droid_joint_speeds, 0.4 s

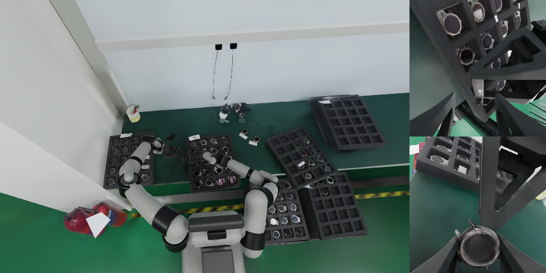R joints -29 30 -55 -100 0 -3 -30, 445 122 120, 20 90 -39, 88 1 47, 39. L joints -76 44 -83 -69 94 53 -39, 446 151 144, -4 -66 -75, -33 -70 63, 41. Camera -90 33 1316, 49 -3 -87, -9 -100 -1

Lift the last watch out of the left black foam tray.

[0.00, 0.46, 0.03, -0.22, 0.15, -0.21, -0.01, 0.69, -0.10, 0.14, -0.05, -0.09, 0.07, 0.05, 0.14, 0.11]
